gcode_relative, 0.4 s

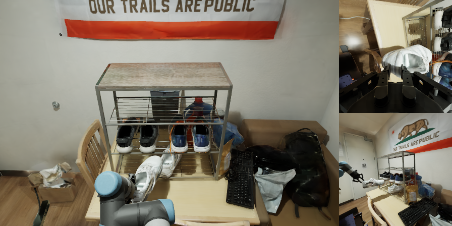R 325 130 303, 54 -13 -83, 81 -21 55, 23. Camera -298 -15 1090, 84 -1 -54, -1 -100 0

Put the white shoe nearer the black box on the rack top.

G91 G1 X-3.8 Y-5.0 Z105.6 A-1.3 B-3.8 C-3.2 S0.0
